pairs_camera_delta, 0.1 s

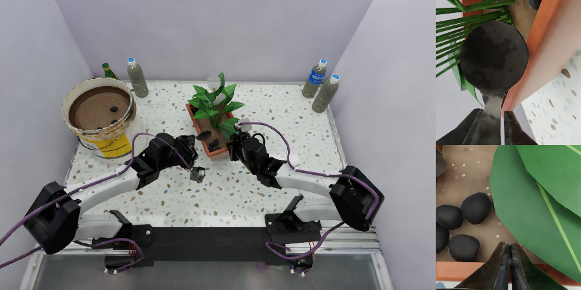R 41 -7 968, -46 -55 70, 89 -29 35, 0. L -91 -17 925, 66 -26 70, -38 69 61, 11. Camera 951, 2 -51 -86

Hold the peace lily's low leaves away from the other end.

R: position x=+1 y=+3 z=+3 rotation rx=-0.6 ry=+0.9 rz=-0.2 | L: position x=-7 y=+2 z=-7 rotation rx=-2.1 ry=+1.7 rz=-2.3 grip=-11
